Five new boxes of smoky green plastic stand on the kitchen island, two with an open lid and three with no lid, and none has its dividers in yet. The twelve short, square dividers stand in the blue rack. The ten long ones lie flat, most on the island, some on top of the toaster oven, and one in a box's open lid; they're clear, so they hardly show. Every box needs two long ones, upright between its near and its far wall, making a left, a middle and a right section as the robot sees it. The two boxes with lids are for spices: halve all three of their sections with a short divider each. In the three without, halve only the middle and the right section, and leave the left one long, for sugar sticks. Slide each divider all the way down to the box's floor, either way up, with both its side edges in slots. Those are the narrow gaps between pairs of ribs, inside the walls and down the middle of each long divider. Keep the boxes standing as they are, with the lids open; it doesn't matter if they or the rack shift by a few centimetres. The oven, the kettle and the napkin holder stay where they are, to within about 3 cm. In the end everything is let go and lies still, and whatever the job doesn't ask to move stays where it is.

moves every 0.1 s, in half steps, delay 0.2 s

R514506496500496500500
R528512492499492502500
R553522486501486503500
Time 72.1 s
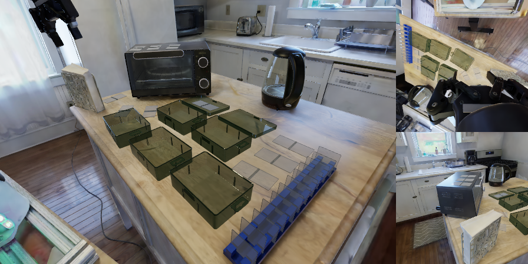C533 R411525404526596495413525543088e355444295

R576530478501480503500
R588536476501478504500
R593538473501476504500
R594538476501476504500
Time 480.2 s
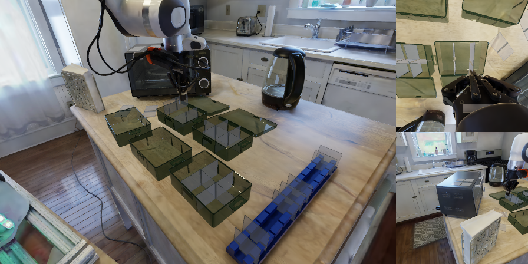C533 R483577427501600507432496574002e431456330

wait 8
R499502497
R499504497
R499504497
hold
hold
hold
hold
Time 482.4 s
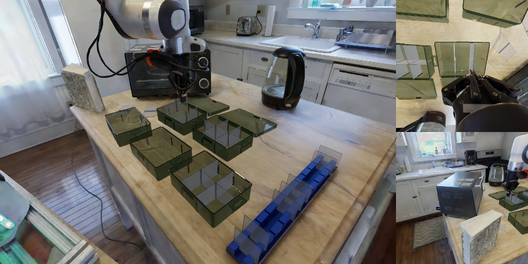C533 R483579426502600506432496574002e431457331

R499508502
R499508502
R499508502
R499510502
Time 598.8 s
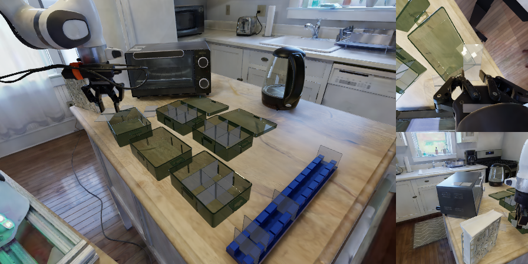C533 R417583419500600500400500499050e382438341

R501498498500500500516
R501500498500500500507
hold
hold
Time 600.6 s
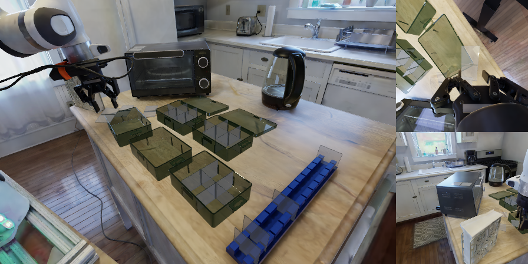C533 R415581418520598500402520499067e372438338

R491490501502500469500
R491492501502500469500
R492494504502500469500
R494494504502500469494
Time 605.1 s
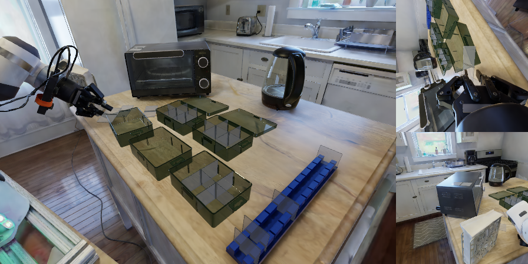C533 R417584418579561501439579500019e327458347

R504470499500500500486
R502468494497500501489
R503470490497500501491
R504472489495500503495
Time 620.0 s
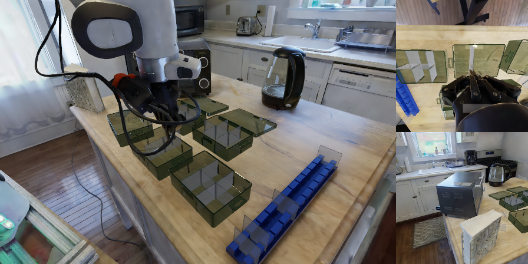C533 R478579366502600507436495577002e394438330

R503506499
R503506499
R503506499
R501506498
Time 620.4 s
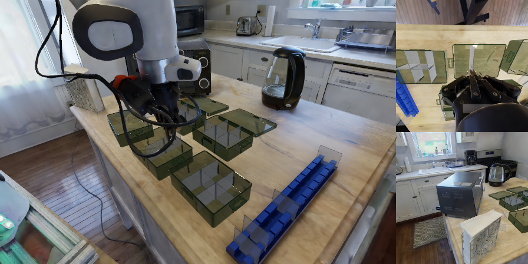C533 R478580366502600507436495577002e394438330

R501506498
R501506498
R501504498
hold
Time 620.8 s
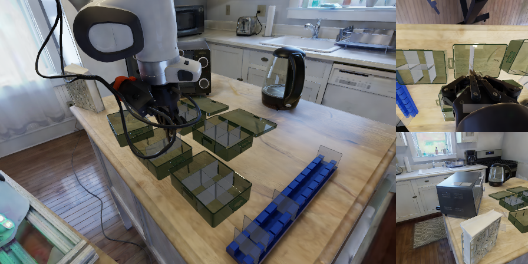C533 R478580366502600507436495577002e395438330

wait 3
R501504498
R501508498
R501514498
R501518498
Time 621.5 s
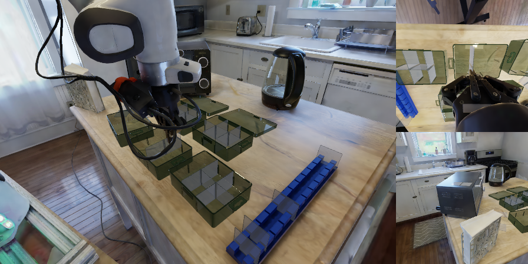C533 R478581366502600507436495577002e396438330

R501520498
R501520498
R501518498
R501516498
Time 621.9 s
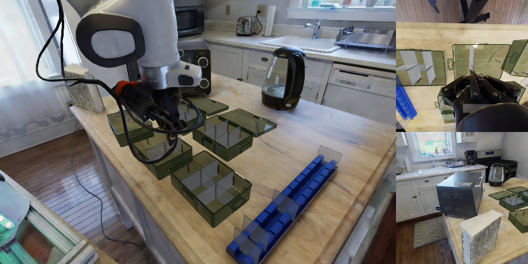C533 R478583366502600507436495576002e398439331

R501512498
R501508498
R501504498498500499520
R501502496498500499520
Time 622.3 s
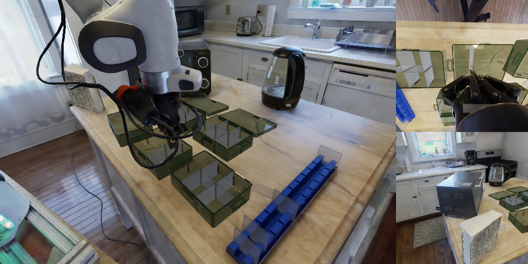C533 R478586366501600507435495576002e400439331

R501500498500502500517
R501500498500502500508
hold
hold
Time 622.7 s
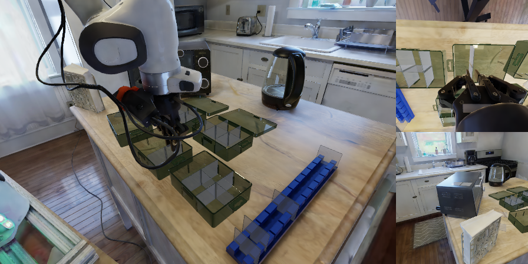C533 R478586366502600507435496576022e400439331

hold
hold
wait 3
R498488499
R498476499
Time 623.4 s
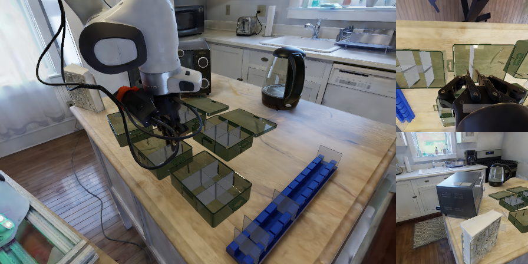C533 R478585366502600507435496576022e398439331

R496446505
R495418509500498500500
R480416536501488498505
R468422561503480497505
R461444563503480499500
R453468573504476499506
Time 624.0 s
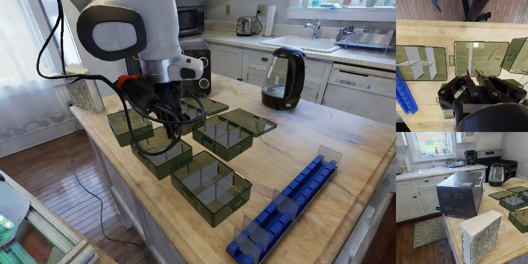C533 R479577369504600507433497574027e394438331

R450486576504472499506
R448496584507468498500
R458498564505474497500
R460500565507474498505
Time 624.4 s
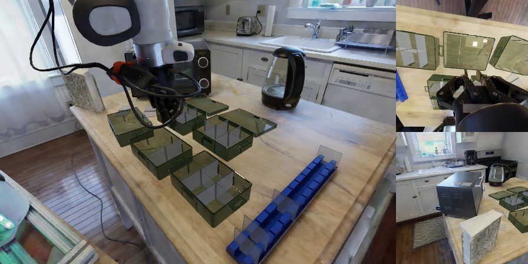C533 R474574380505600509425498566033e390437332

R461504569508472496505
R458506583508468496500
R467508565507476498500
R465508569507474498506
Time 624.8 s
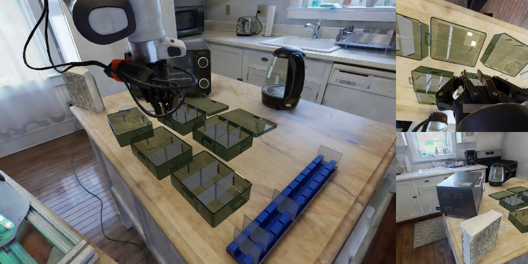C533 R470574391506599511417498556038e389437333

R468508574507472498506
R465508588509468497500
R472506573509476499500
R471506577509474499506
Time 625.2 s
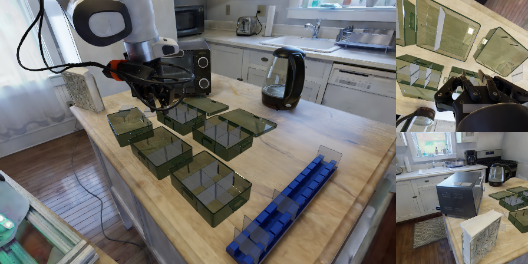C533 R465575400506599514411499546044e390438335

R472506581509472499506
R468508593509468499500
R474506576506474500500
R473508577508474501505
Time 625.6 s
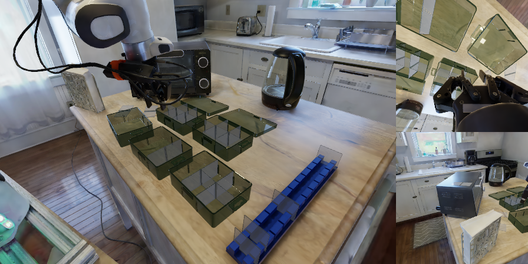C533 R461576411506598518406500535050e392439338

R474510582509472499505
R468510593509468499500
R474510574506474500500
R473514577506472500506
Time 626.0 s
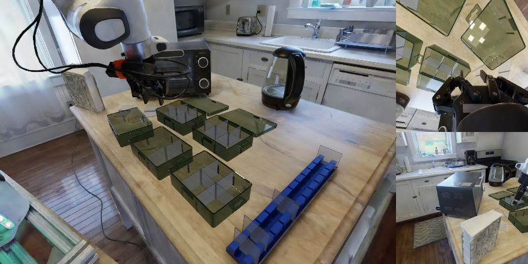C533 R457577422505597522403500524055e395440341

R475518578507472498506
R474522580507470498500
R477522570506474500500
R480520563506476500504
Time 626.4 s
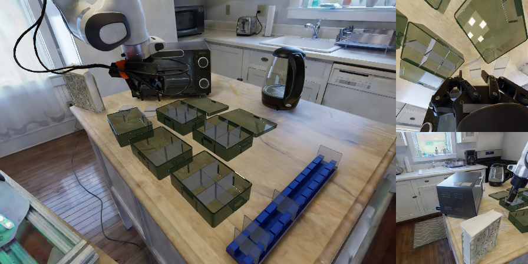C533 R453579432503597525401500513062e400442344

R485518554504478499500
R487516548504480499500
R487514542503482499500
R488512536503484499500
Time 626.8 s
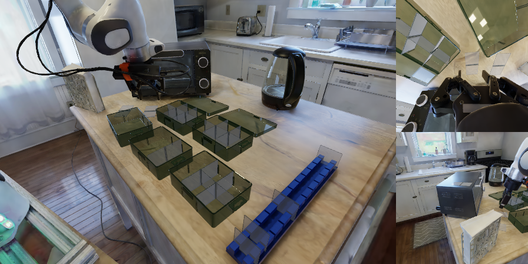C533 R450581439501596528400499505066e404444347

R490510532503486499500
R491508529503486499500
R491508529503486499500
R491506529503486499500
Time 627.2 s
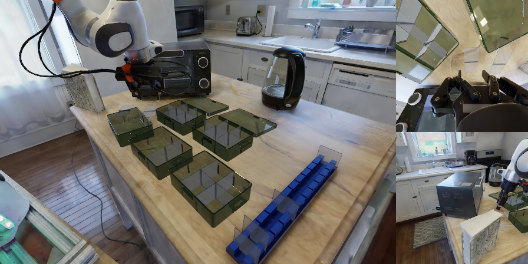C533 R449583443500596529400499501066e406446349

R492506525503488499500e501508517
R492504518501490498500e498504514
R494502513501492498500
R497500510501494498500
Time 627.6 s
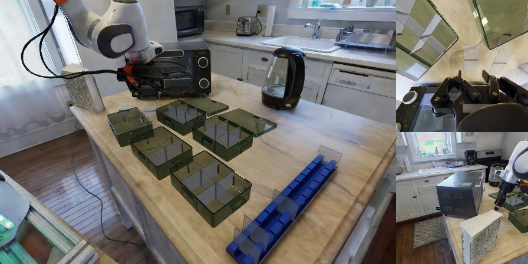C533 R448584446499596529400500498066e407447351

R500500506501494498500
R501500504
R501500504
R499500504
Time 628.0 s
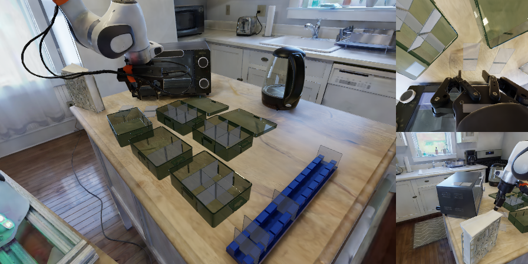C533 R448584446499596529400500496066e407447351

hold
hold
hold
hold
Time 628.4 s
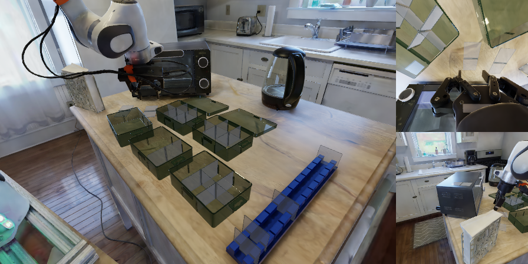C533 R448584447499596530400501495066e407447352

hold
R500510500
R500522500
R499536502
R499542502
R499542502
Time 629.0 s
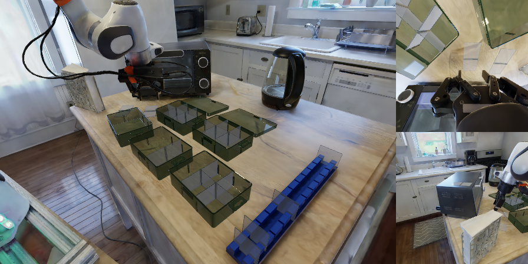C533 R447586446499596529400500495066e408448353

R501532503
R503524503
R503520503
R503518503
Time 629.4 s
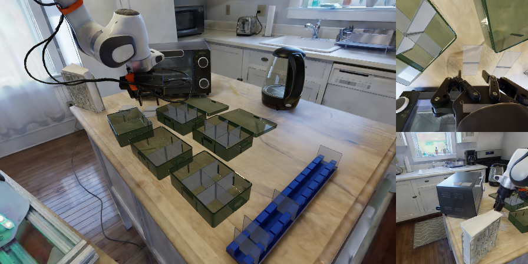C533 R447591446498595530400499496066e411450355

R503516503
R501516503
R502518501
R502514501
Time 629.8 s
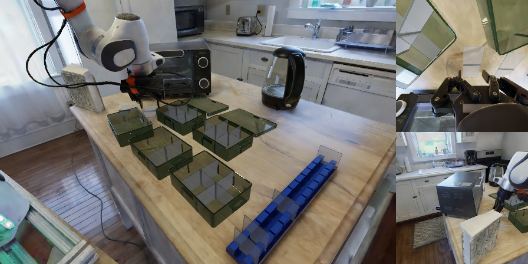C533 R447594447498595530400499496066e412452357

R502508501
R503504503
R503500503
hold
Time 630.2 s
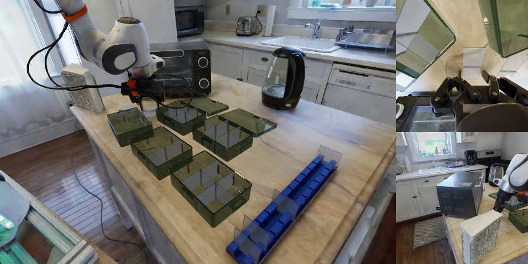C533 R447596447498595530400499496066e413453357

hold
hold
hold
hold
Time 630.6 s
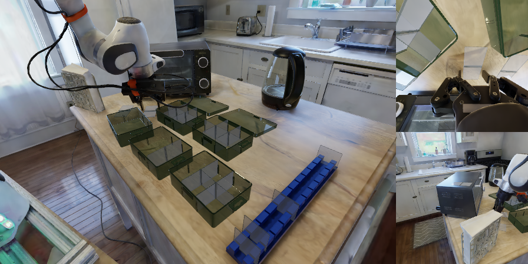C533 R447596447499596530400501494066e413453358

hold
R500500500501504503474
R500500500501502503474
R500500500500502500478
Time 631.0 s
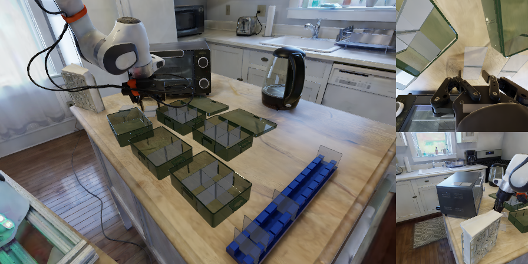C533 R447596447499596530400501495062e413453358

R499502496499500502487
R497504495499500502490
R497504495499500502490
R497504495499500502490
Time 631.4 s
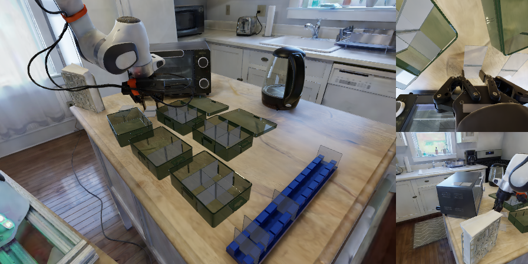C533 R448595447499595530400501496050e413453357

R497504495
R497504495
R497504497
R495504496
R495504496
R495504496
R495504496
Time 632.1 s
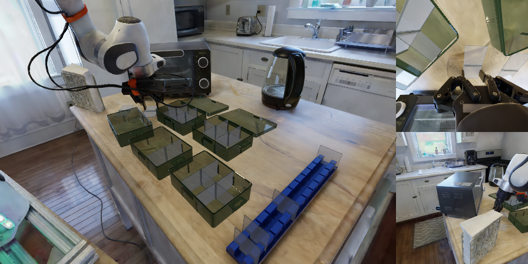C533 R448595447499595530400500496050e414453357

R495502496
R495502496
R495502496
R495502496
R495502496
R495502496
R495502496
R495502496
R495502496
R495502496
R495490496
R495476496
R497442497
R497406497
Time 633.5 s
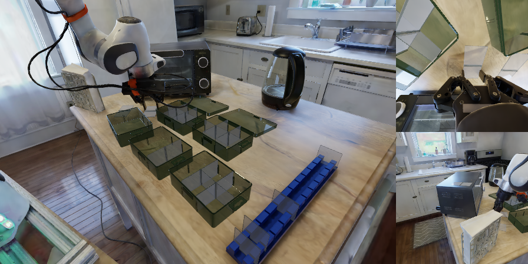C533 R448595447498595530400500496050e413452357

R501370498
R505342497502500494490
R489354475501502492490
R470378455499502491490
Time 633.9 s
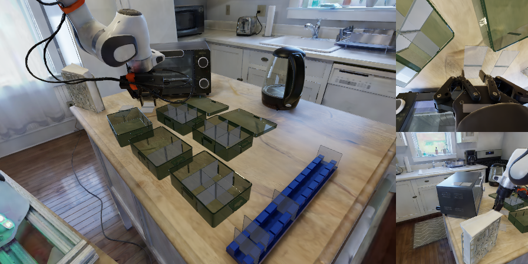C533 R446586447495596529400496495050e409448353

R467414452499502489490
R458448440499502489490
R454470435499504491490
R449482429499504491490
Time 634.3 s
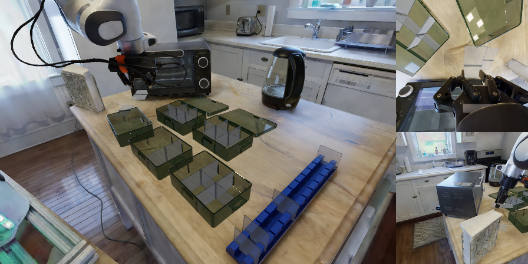C533 R440575442495596528400496495050e397442346

R467480447499504489490
R468478450502504488490
R465478451502504486490
R456482446504504487490
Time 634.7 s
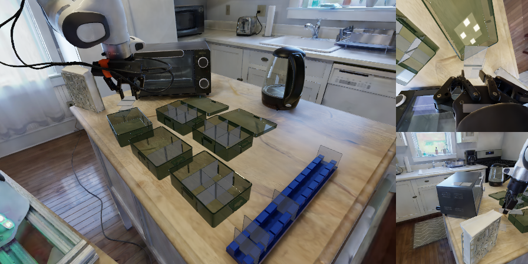C533 R430578432494597525400494496050e389439342

R469478459504502487490
R473478460504502487490
R479476466505504485490
R482478471504504487490
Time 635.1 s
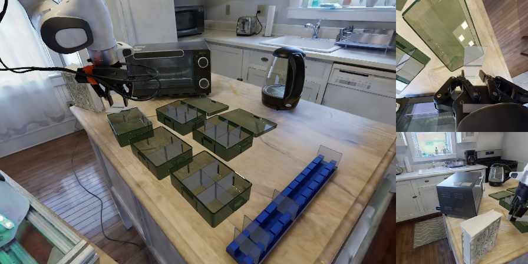C533 R422580424493597523400494497050e382438340

R484476478504502487490
R490474484506502487490
R498472493506502487490
R506476502508502488490
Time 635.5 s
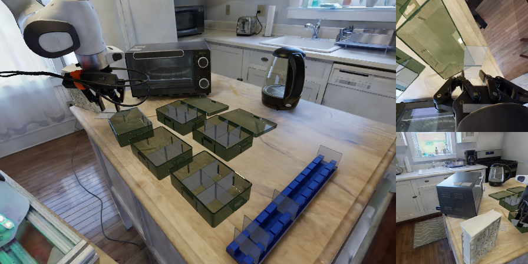C533 R417582418494597522400494498050e378437337

R512482508508502488490
R517482514508502488490
R516484516507502490490
R515490518507502490490
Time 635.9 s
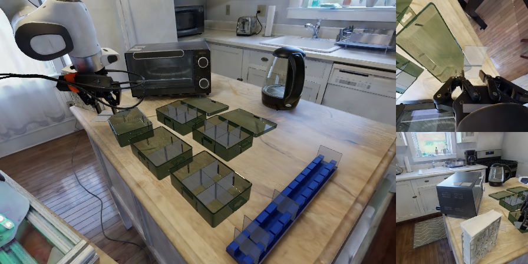C533 R415583416495597522400496498050e376437336

R513494517507502492490
R513496517507502492490
R512496514504502493490
R512496514504502493490
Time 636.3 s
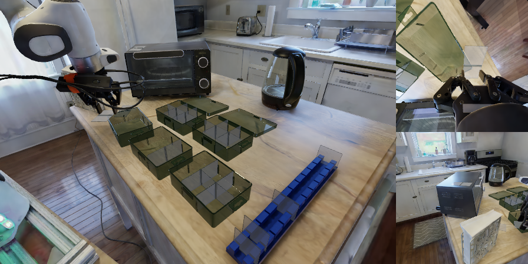C533 R416583417497597523400497498050e376437337

R510496514504502495490
R511496512504502495490
R511496512504502495490
R511496512504502495490
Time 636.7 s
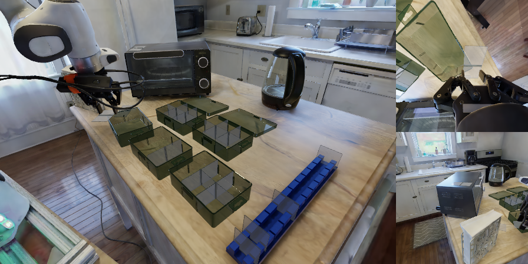C533 R416583417497597523400498498050e376437337

R509496511504502495490
R506496508
R504494508
R504494506
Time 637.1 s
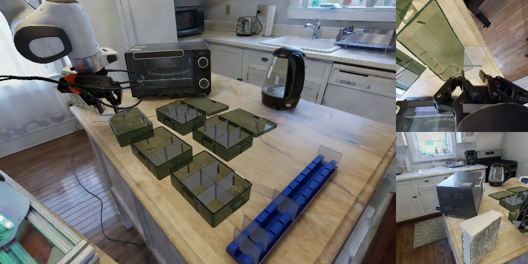C533 R417583418499597524400499498050e377437337

R503494505
R503494505
R503494505
R503494503
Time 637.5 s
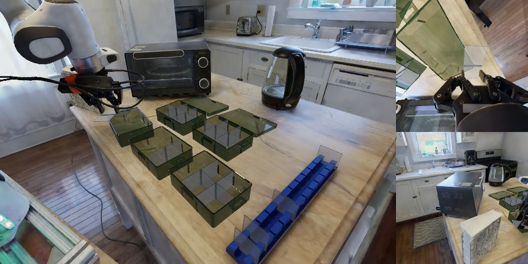C533 R417583418500597525400500498050e377437338

R503494503
R503494503
R503494503
R501496503
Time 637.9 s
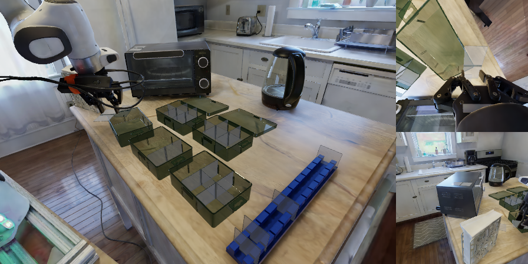C533 R417583418500597525400500499050e377437338

R501496503
R501496503
R502496501
R502496501
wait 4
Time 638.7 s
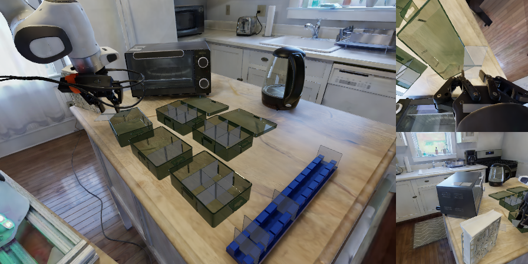C533 R418582419500597525400501499050e377437337

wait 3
R501498498502498501490
R504496499506498502490
R508496501508498501490
R511500504510498501490
R510500503508498501490
R509502505506498500490
R507502504
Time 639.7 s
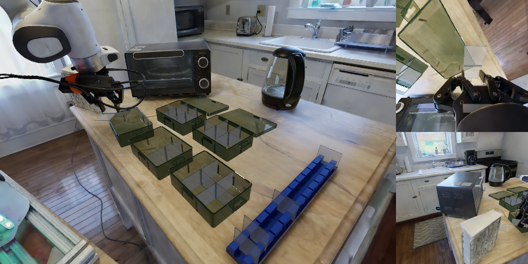C533 R418582418499596528400499499050e377437337

R504502506
R504502506
R504502506
R505504504
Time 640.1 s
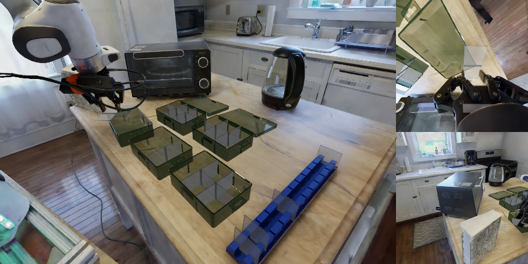C533 R419582418499596529400499499050e377437337

R503504503
R501506503
R501506503
R499506502
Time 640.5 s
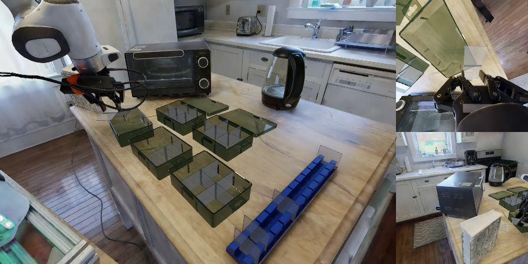C533 R419582419500595530400500498050e377437337

R499504502
hold
hold
hold
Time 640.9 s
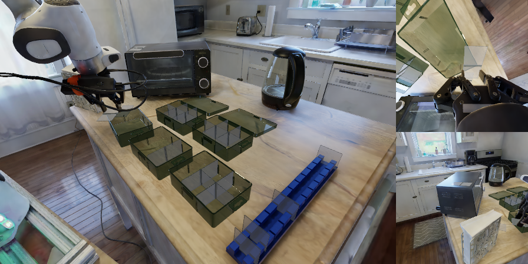C533 R419582419499595530400500498050e378437338

hold
R501498498500500500517
R501498498500500500517
R501498498500500500516
